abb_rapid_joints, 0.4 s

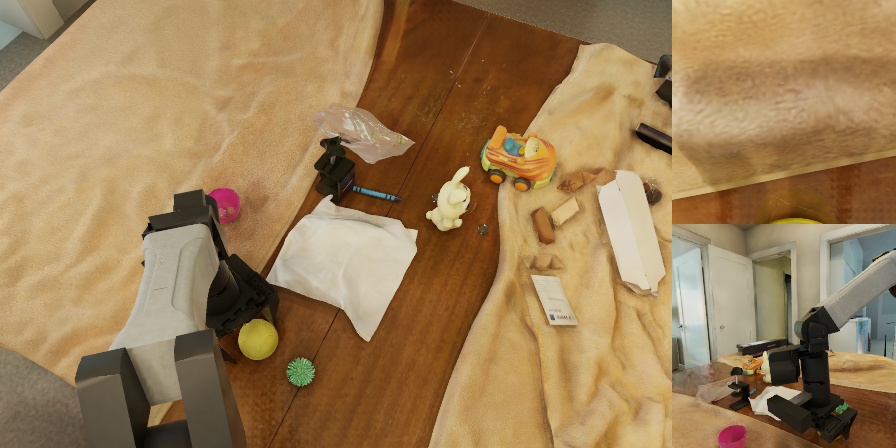R joints 45 117 82 -60 2 -33, 247 204 20, -3 -8 -100, 98 -21 -2, 74. Camera 142 -6 752, 40 25 -88, 53 -85 0
MoveAbsJ [44.9,117.2,82.4,-60.1,1.9,-33.1], vmax, fine, tool0;
g_MoveTo 74.0;

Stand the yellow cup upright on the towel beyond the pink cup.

MoveAbsJ [44.2,117.5,82.6,-59.8,2.1,-32.5], vmax, fine, tool0;
